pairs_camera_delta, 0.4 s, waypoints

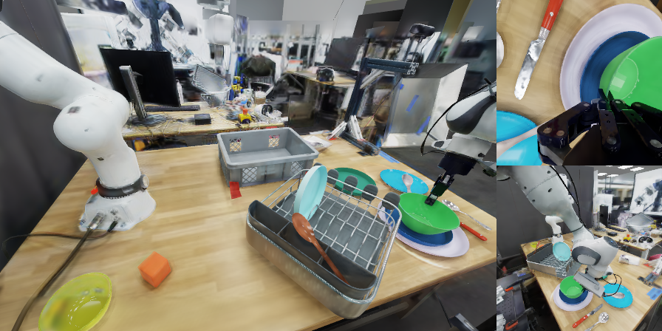R 621 122 679, -31 91 29, -68 0 -73, 4. Camera 527, 3 -84 -55

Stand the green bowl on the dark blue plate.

position x=-1 y=+0 z=-1 rotation rx=-0.4 ry=+0.1 rz=-0.2 grip=+31
